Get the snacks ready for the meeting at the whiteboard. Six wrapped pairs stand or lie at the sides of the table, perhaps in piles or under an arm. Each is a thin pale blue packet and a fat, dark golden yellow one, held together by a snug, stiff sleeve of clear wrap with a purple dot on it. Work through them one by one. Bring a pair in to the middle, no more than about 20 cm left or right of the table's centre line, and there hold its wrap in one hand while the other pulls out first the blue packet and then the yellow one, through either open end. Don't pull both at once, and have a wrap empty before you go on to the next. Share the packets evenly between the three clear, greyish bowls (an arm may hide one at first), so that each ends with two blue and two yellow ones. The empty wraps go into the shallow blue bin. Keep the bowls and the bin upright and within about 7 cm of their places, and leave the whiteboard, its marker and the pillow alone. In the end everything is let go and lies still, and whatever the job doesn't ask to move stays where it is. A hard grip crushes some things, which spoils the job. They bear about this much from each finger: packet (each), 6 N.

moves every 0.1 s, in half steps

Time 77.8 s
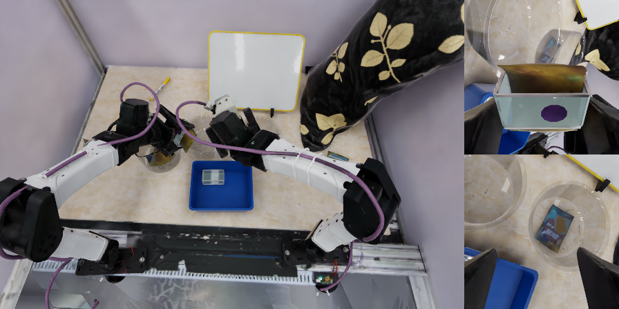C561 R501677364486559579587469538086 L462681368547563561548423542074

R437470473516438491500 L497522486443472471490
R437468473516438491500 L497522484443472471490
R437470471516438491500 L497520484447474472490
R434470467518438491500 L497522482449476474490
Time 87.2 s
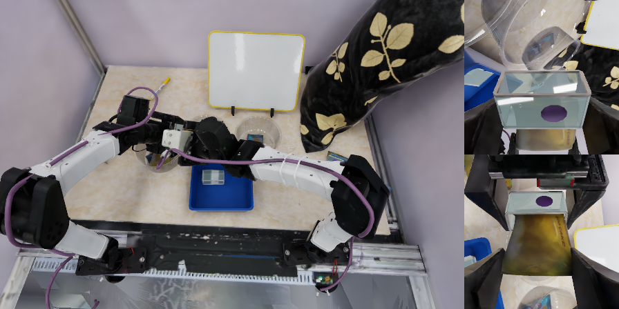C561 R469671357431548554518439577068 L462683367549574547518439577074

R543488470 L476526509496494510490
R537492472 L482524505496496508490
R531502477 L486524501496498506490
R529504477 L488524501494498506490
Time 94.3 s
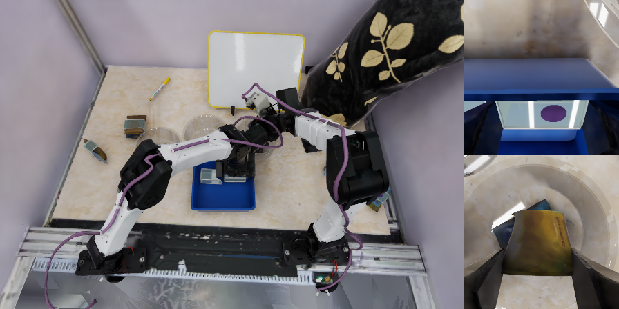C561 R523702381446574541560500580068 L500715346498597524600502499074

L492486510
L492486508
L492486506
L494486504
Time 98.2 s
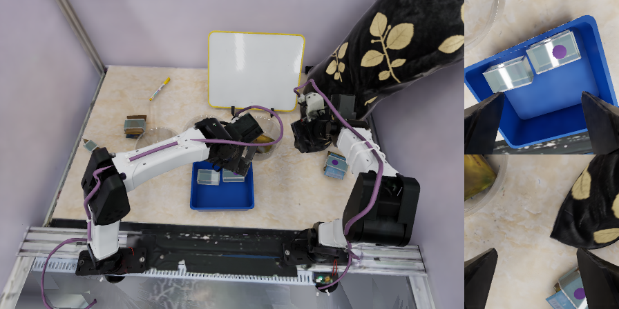C561 R561692370473577558588496547086 L495688346511589544591509460083

R553504433486548501500 L527464513536548498500
R547500434486552501500 L531456517540550498500
R535498440484552503500 L533452516540552496500
R529502441482554505500 L535450516542552498500
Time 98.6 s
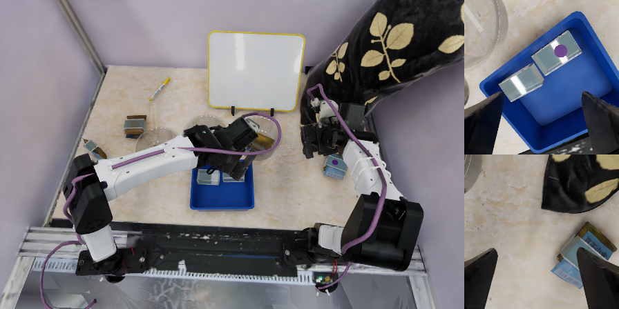C561 R568691362486579560597498525086 L494683345521583552580517442083

R534504450480556505500 L535452516540552498500
R538506456480558505500 L537450516540552498500
R549506468478558503500 L539452514540554496500
R557504479478558503500 L539452512540554496500
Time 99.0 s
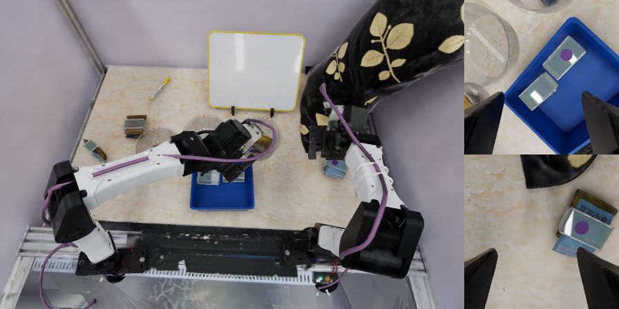C561 R573692357500584555600501499086 L494677346532575558563528428083

R572502493478556501500 L540452508540556496500
R580504506480556501500 L544450504538556494500
R560502507486540501500 L546460504530544493500
R552508506486532501500 L546464502528542491500
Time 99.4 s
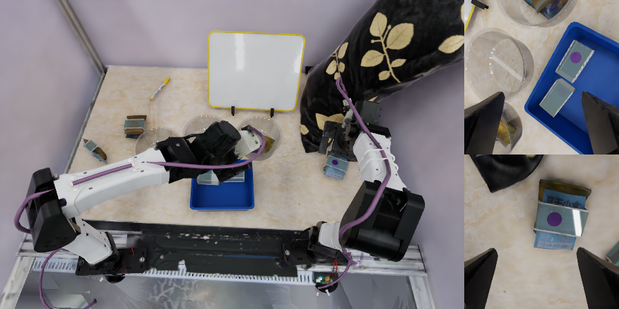C561 R583693357510588546597502475086 L494672347543568560546540421083

R546510506488526501500 L546468502526538491500
R546512508490524498500 L542472500524538493500
R542516506492520498500 L542466500526538491500
R530514507494514498500 L544464502525538489500
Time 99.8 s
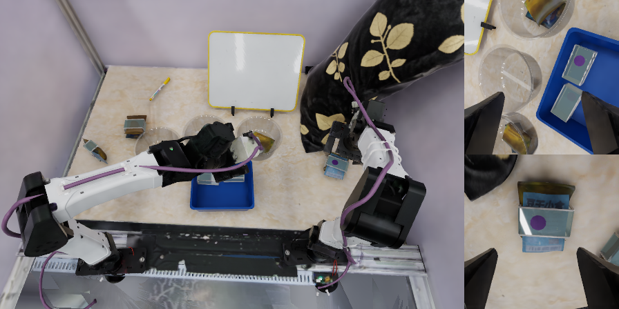C561 R588697357514591539594501465086 L495669346551564558533548419083

R525512511496510498500 L540468502525534489500
R523508513498508496500 L542470502522530489500
R519500517502506496500 L542472504524532489500
R517492517504504494500 L544472504525534489500
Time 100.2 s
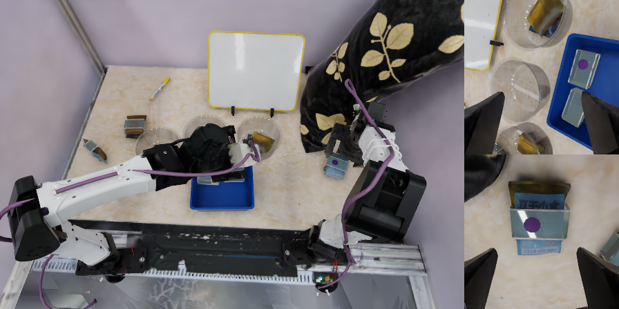C561 R589699356514592536593501462086 L496667346558559556522555419083

R513490517504502496500 L544476508524532489500
R513492515504502496500 L549476514522526489500
R513492515 L547478516517520487500
R511492514 L539482514511514487500
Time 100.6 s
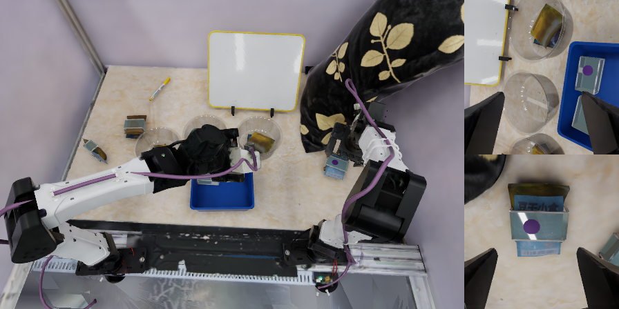C561 R590699357515592537592501462086 L499666345564555553514560421083

R511492514 L533490512507508488500
R508494510 L529492513506506490500
R504496506 L529494511506504490500
L529494511504504490500
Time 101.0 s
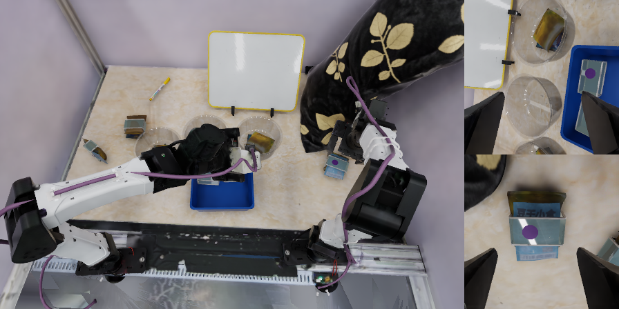C561 R591698358516591538592500461086 L500664346566553553513562422083

L526496509504504490500
L520500509502504492500
L514504507
L508506504
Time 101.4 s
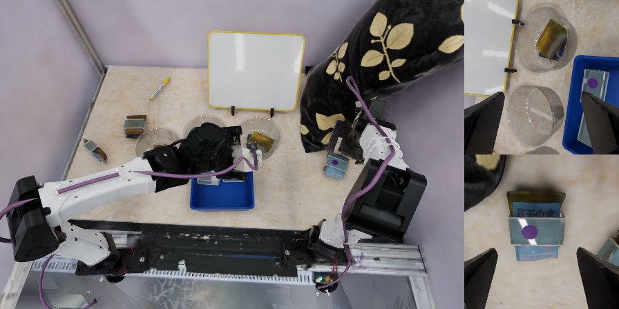C561 R591698358517591538592499461086 L503664347569550553514562423083

L502504502
hold
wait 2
R498518498
R498534496498502500500
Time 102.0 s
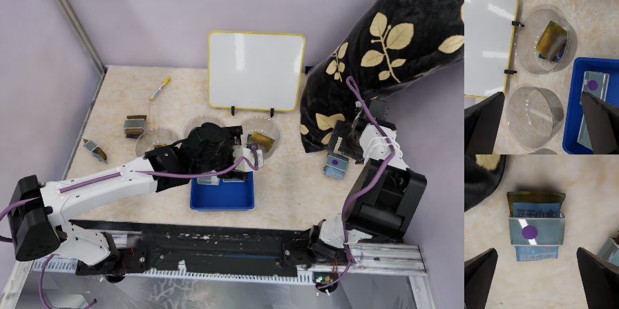C561 R591698359517591538592499461086 L503664347569549552514562423083

R498550496498504500500
R496566490
R495570488496506500500
R498564490
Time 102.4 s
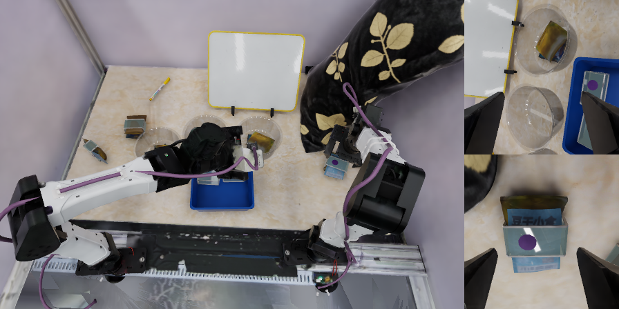C561 R591705358517591537591499459086 L503664347569549552514562423083

R498554494
R498546494
R496540492
R496536490
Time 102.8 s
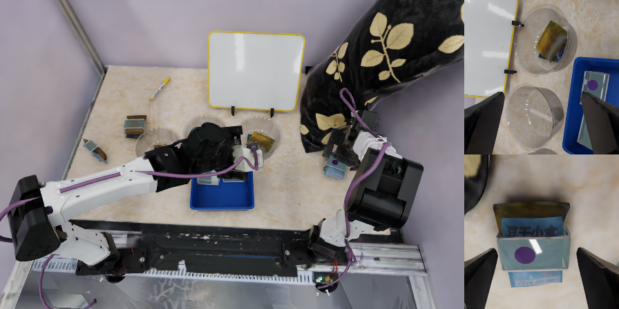C561 R592711359518591537591499458086 L503664347569549552514562423083

R495534488
R495536486
R493532486
R493532484
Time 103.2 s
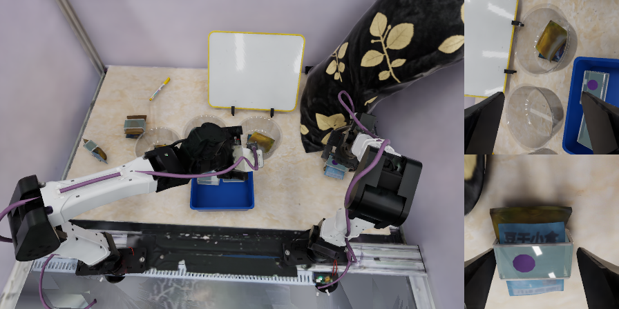C561 R592713359519591538590499457086 L503664347569550552514562423083

R493530486
R493526484
R493524484
R493520482
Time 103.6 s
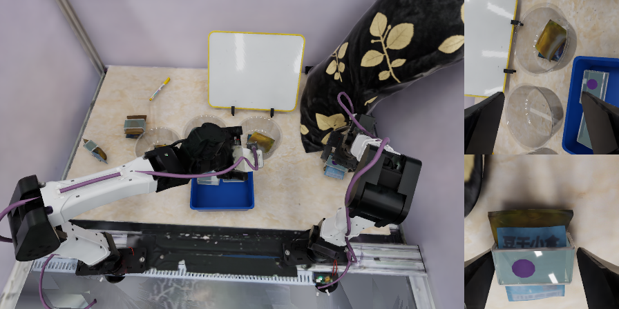C561 R592715359519590538590499457086 L503664347569550552514562423083

R493518482
R491518482
R491518480
R493516482
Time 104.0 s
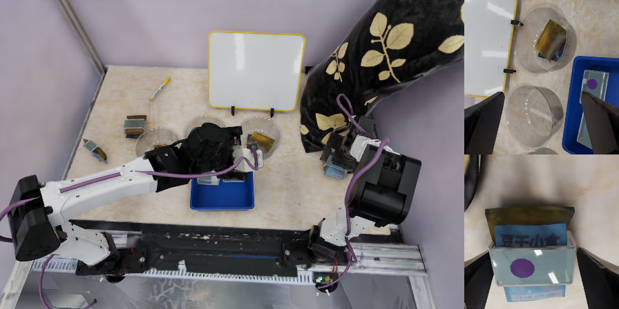C561 R592716358519591538590499457086 L503664347569550552514562423083

R496508490
R498502498
hold
R498502498
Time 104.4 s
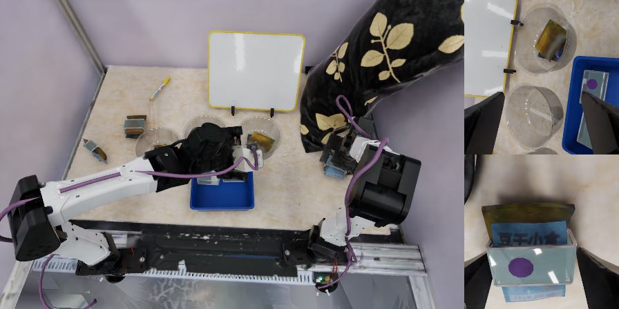C561 R592717357519591537590499457086 L503664347569550552514562423083

R498502498500500502460 L500500500496496496500
R498502498500500502460 L500500500490492492500
R498502496500500502460 L500500502483488489500
R496500496498500502460 L500502502479484485500
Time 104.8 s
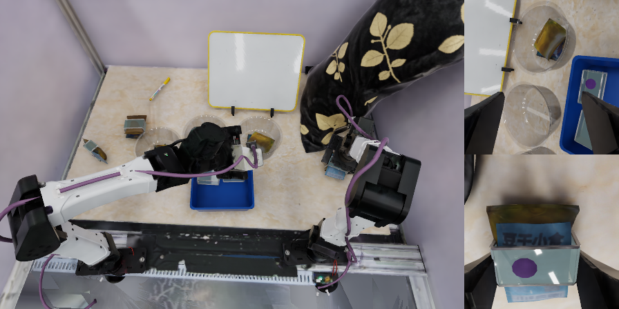C561 R592717357519591537590498457074 L502665347568551553517559421083

R496490496498500502460 L502500502477484483500
R496478496498500502460 L506496502477484481500
R490454494502504506490 L508496502477484479500
R484430493506506510490 L510494502477484479500
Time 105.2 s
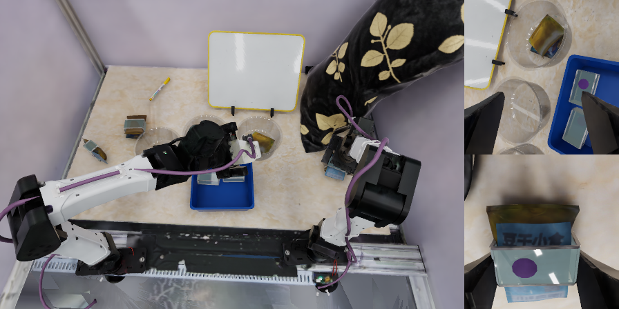C561 R591717356518592535590499456074 L501666348567551553526551418083

R468408494513514519490 L512492501477484477500
R458390508525522527490 L512492501477484477500
R447388521534526532490 L514492501477484477500
R439396525536528536490 L514490503477484477500
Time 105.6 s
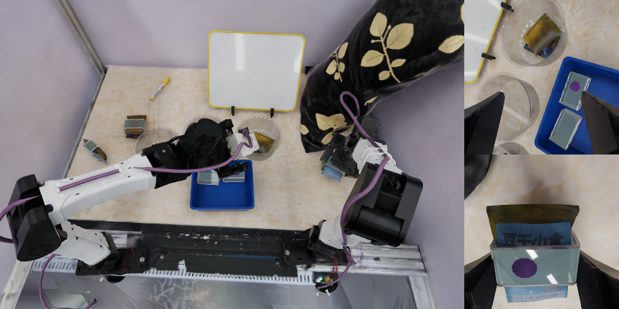C561 R585707353512591539585511448074 L500667348567551554536541416083

R429404527536528540490 L514490503477486477500
R423410528534530542490 L514490503477486477500
R413416530534528544490 L514490503477486477500
R405420531532526547490 L516488503477486477500
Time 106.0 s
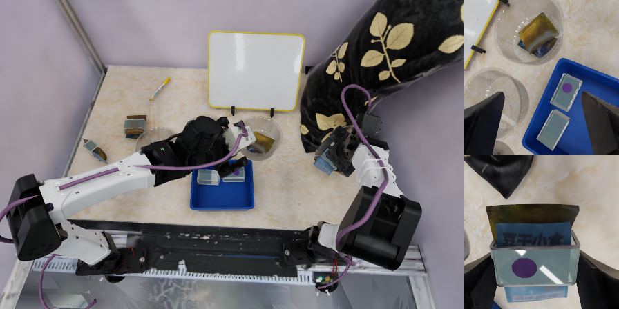C561 R577698355505587548574529440074 L500667348567552554543532416083

R427438523526518537490 L518488503483488483500
R427440527524518537490 L518488503483488483500
R423436530526518539490 L518486503483488481500
R431440529524514533490 L516484503485490483500
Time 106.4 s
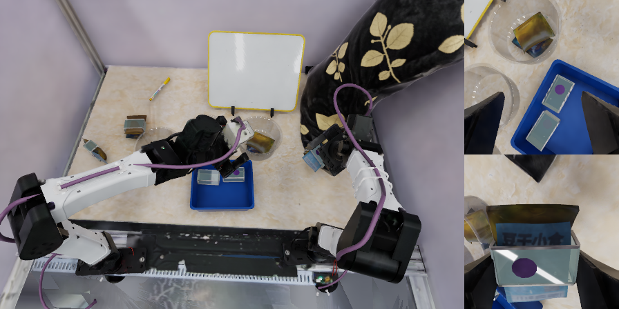C561 R565694356495584554560546434074 L500668348566552554550522416083

R424432536528514537490 L514484505485490483500
R422428544532518539490 L514484505485488481500
R432434541530514533490 L514484505485490483500
R424430544532516537490 L516484505485490483500
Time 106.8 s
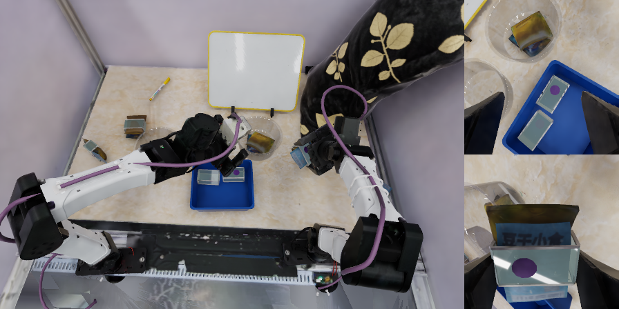C561 R555691357489581558549555432074 L500668349566552554555515418083

R422424548534518540490 L516484505483488481500
R434430547532514535490 L516484505485490483500
R428430547534516536490 L516484505485490481500
R426428552534520540490 L516484505483488481500
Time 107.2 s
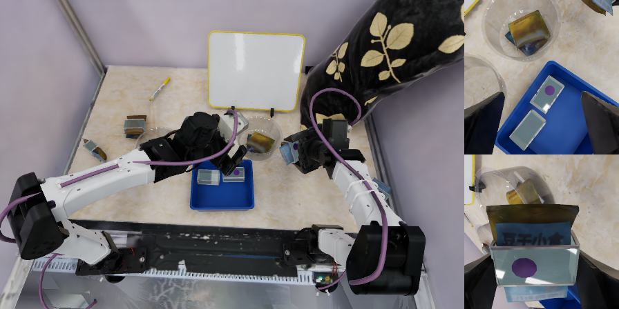C561 R544689360481576563534565432074 L500669349566552554560506420083

R412432550536522548490 L516484505481488479500
R408432550539524552490 L516484505481486477500
R416430550539528556490 L516484507479486477500
R420426550541530558490 L516486507479484477500
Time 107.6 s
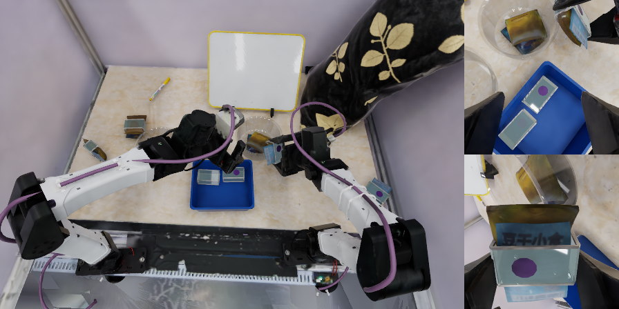C561 R530692360473569567515572432074 L499669349566553554565496424083

R432420547541528556490 L518486507479484477500
R440416545541526554490 L518486505479484477500
R454414542538524548490 L518486505479486477500
R460414538536520542490 L516484507479486477500
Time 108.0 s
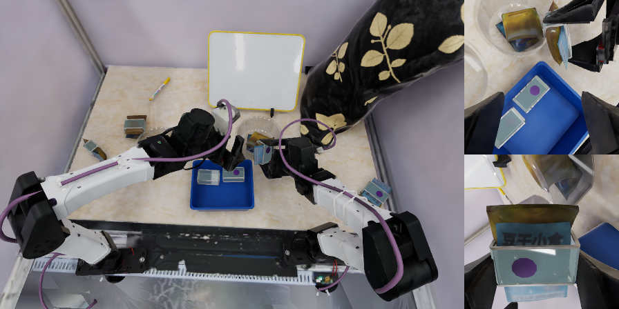C561 R522692360468560573495576435074 L499669349565553554570484431083

R468414534534516534490 L516486507481486475500
R473416531531512529490 L516486507481484477500
R481418531529508521490 L518488507481484477500
R487424529527506517490 L516490507479484477500
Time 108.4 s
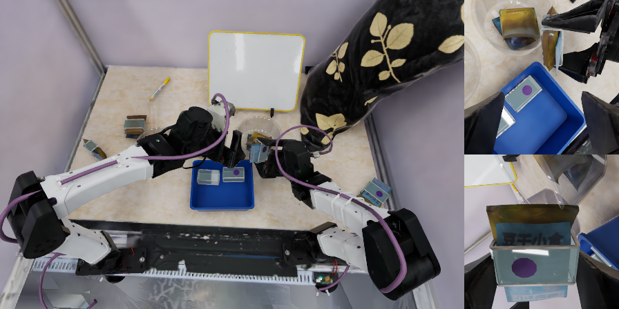C561 R520690360468556577486577438074 L499669350565553554574473438083

R489428529525504515490 L516490507479486477500
R489430527525502513490 L516492507479486475500
R487430525525502513490 L516492507479486475500
R487430525525502513490 L516494505479486477500
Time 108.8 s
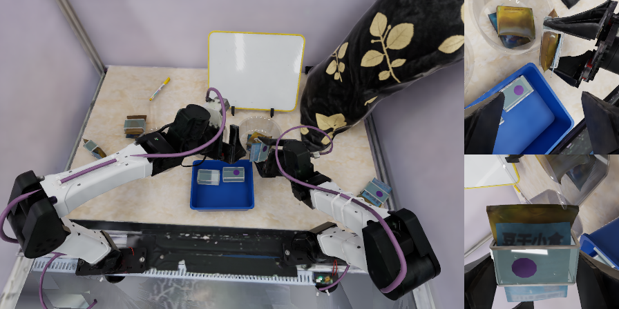C561 R520690361468555577485577439074 L499669350565553554575463445083

R487434525525502511490 L514498505479484477500
R489440521523500511490 L514500505479484479500
R493448518518500507490 L512502505479484479500
R495458514512500505490 L512500505479486479500
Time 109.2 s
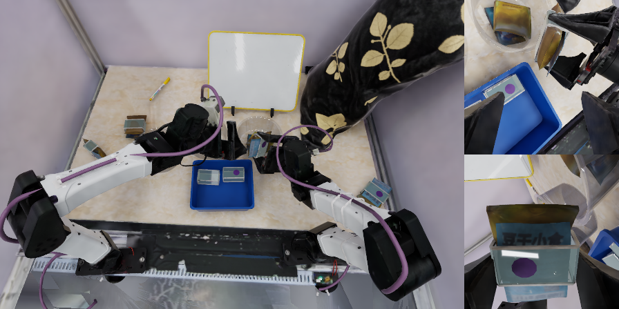C561 R518684363467548581481581445074 L499669351565553554576452456083

R496472510508500504490 L512500505479486479500
R498484506 L512500505479486479500
R500496502 L514500505479486477500
L514500505479484477500
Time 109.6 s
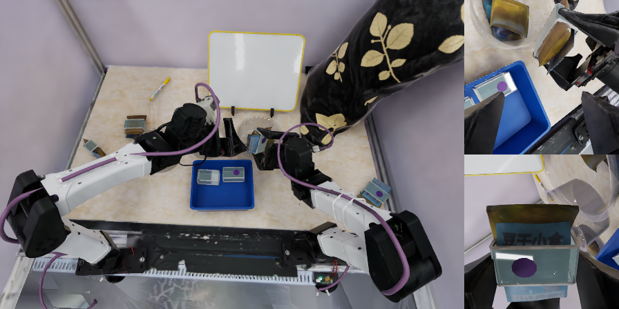C561 R518681364466544583480583448074 L499669351565553554575443466083

R502504500 L512500505479484477500
R502504500 L512498505479484479500
R502504498 L512498507479486479500
R500504498 L512498507479486479500
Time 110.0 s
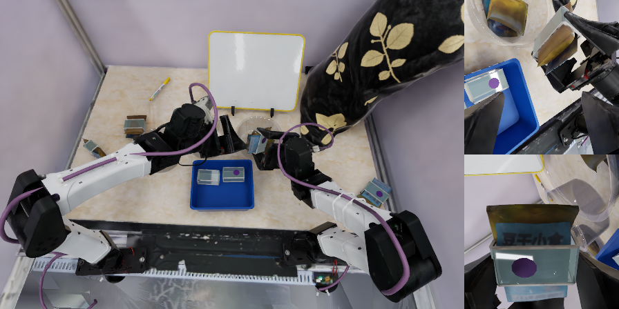C561 R518681364466544583480583448074 L499670351565553554572435477083

R500504498 L512498507479486479500
R502504500 L512502505479486479500
R500504500 L512502505479486479500
R500504498 L512502505479484479500
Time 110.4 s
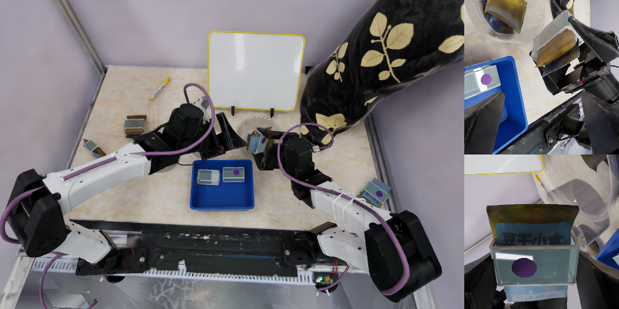C561 R518681364466544583480583448074 L499670352565554554569428489083

R498504498 L512500507479484479500
R500504498 L512498507479484477500
R502504498 L510498508479484477500
R502504498 L510500508479484479500
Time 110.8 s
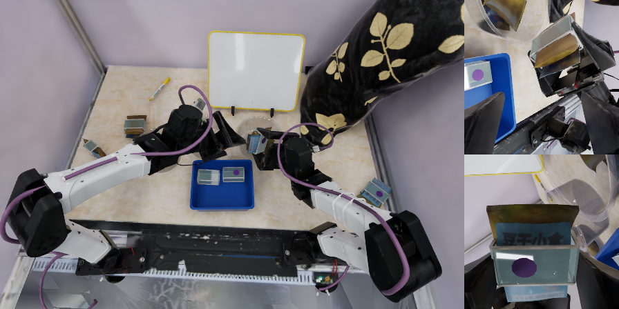C561 R518681364466544583480583448074 L499671352565554554564423500083

L510498508481486479500
L510496508481486479500
L510498508481486479500
L510498508479484479500
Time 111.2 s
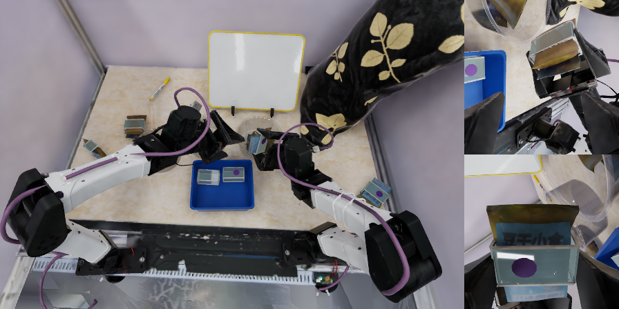C561 R518681364466545583480583447074 L499671352565554554558419512083

L510496506479484477500
L510498506479484477500
L508498508479486479500
L508494508481486479500
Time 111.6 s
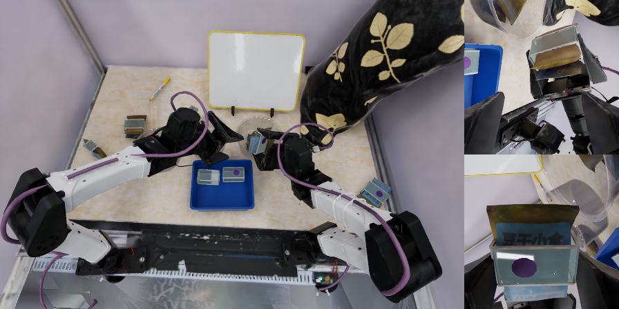C561 R518681364466545583480583447074 L499672352565555553550417525083

L510492510481486479500
L510496508481484479500
L510498506479484479500
L508498508479484479500
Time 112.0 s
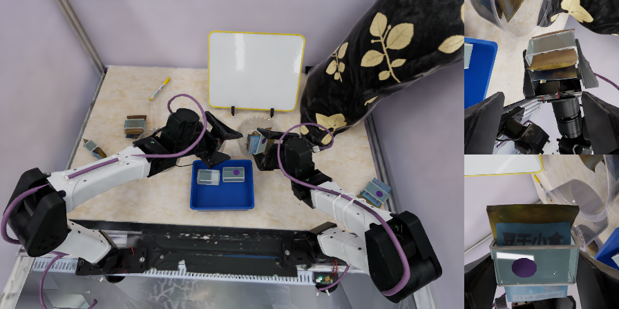C561 R518681364466545583480583447074 L499672353565555553542416535083

L508496508479484479500
L508496510481484477500
L508498508481486477500
L508498508481486479500
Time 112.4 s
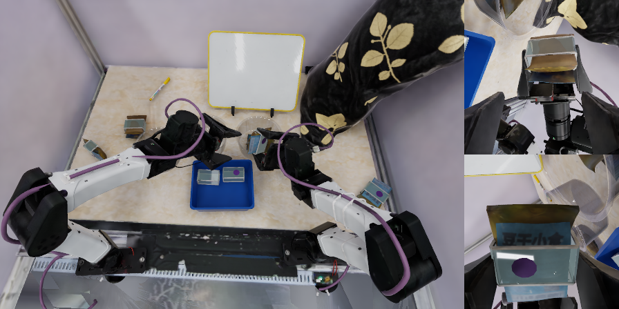C561 R518681364466545583480583447074 L499672353565555553534417544083

L517500515485490483500
L525504521491492486500
L529510523496496490500
L529504523498498492500
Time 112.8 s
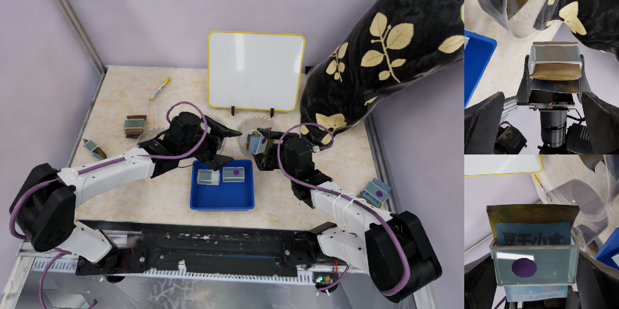C561 R518681364466545583480583447074 L501676354564557552529420552083

L529492521502498492500
L531482521504500490500
L533476522506500490500
L535476522506500490500
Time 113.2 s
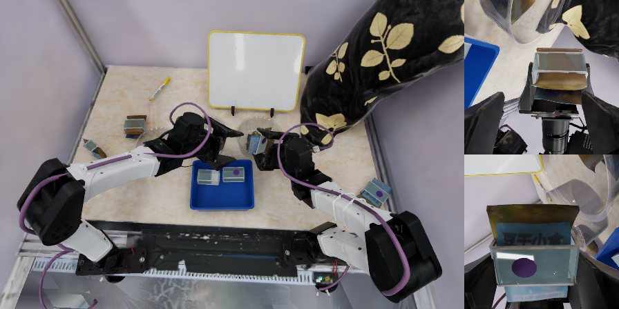C561 R518681364466545583480583447074 L502679356564557551529420553083

L533478518506500490500
L529476515506500490500
L525474511506500492500
L522472509506500492500
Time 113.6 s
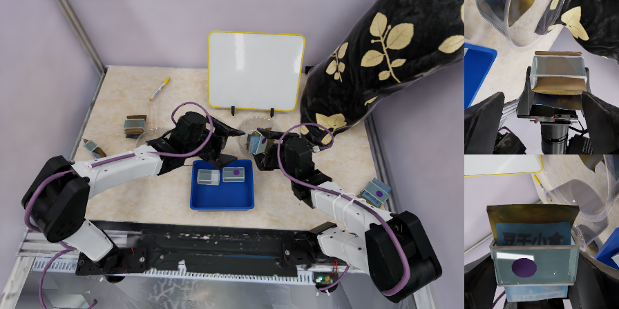C561 R518681364466545583480583447074 L503679357564557551528420553083

L522472509506500492500
L522474509506500492500
L518476509504500492500
L512486503
